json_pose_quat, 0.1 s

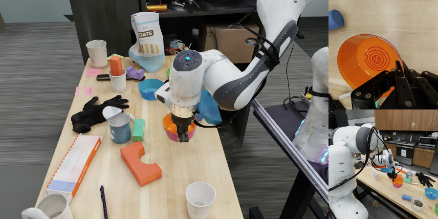R 516 -35 69, -6 -23 -97, 18 96 -23, 6. Camera 730 610 716, -19 -77 -61, -97 24 -1
{"arm": {"position": [0.516, -0.035, 0.069], "rotation": [0.017, -0.091, -0.989, 0.117], "gripper": 0.006}}

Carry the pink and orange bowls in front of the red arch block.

{"arm": {"position": [0.523, -0.034, 0.066], "rotation": [0.012, -0.093, -0.988, 0.121], "gripper": 0.000}}
